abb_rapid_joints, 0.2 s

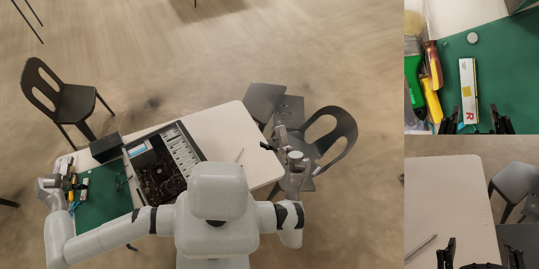R joints -8 20 21 -116 -3 53 43, 463 -326 116, 77 24 -60, 27 -96 -4, 70. L joints 63 69 -55 -78 -37 54 -46, 249 684 61, 26 2 -97, 9 -100 1, 48. Camera -161 30 1217, 53 0 -85, -3 -100 -2
T_ROB_R: MoveAbsJ [-8.0,20.3,21.2,-115.9,-3.3,52.8,43.0], vmax, fine, tool0;
T_ROB_R: g_MoveTo 70.2;
T_ROB_L: MoveAbsJ [62.6,69.5,-55.2,-77.9,-37.2,54.5,-46.0], vmax, fine, tool0;
T_ROB_L: g_MoveTo 47.9;

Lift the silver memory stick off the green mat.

T_ROB_L: MoveAbsJ [61.9,69.8,-54.1,-77.3,-37.7,54.1,-45.4], vmax, fine, tool0;
T_ROB_L: g_MoveTo 47.0;
